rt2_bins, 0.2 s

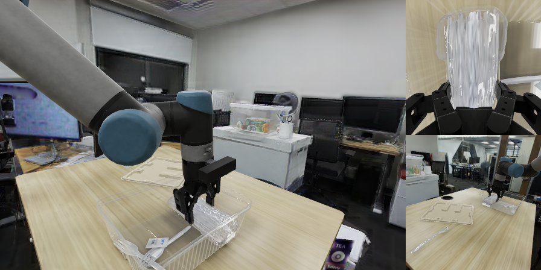R 512 -333 37, 12 -2 -99, -98 18 -12, 60. Camera 141 -596 340, 79 57 -22, 59 -80 5

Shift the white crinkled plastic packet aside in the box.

0 128 128 128 128 128 128 179
